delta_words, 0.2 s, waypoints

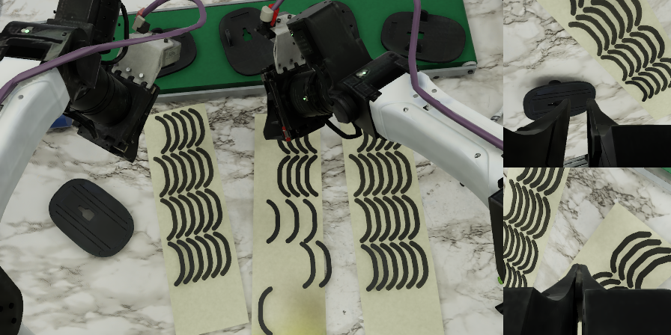R -45 775 384, -64 72 29, 72 43 54, 0. L -239 724 338, 13 98 16, 87 -3 -50, 17. Camera 852, -9 92 38, 100 9 0

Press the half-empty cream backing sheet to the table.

R right 44 down 3 away 28 tipnear 4 ccw 1 tipleft 4 L right 52 down 11 near 14 tipaway 3 ccw 10 tipleft 1 open 1
